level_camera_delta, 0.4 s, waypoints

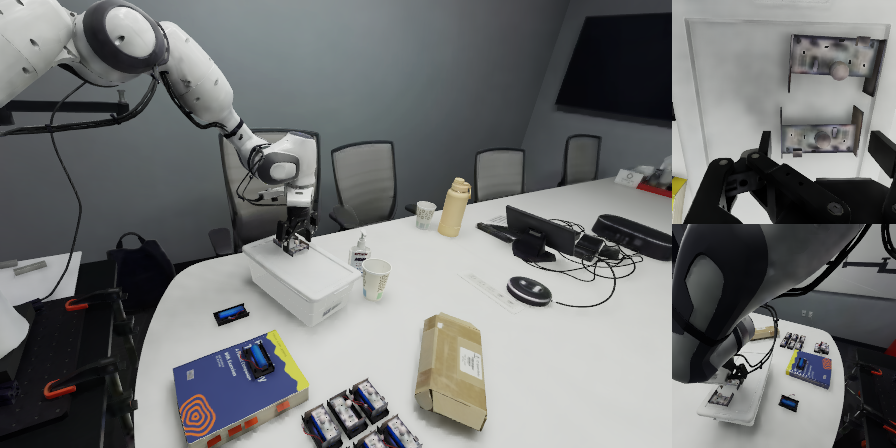R -77 527 882, -1 100 0, 66 1 75, 88. Camera 664, 4 45 89, 100 -8 0

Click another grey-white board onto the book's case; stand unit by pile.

R500499500500499500456
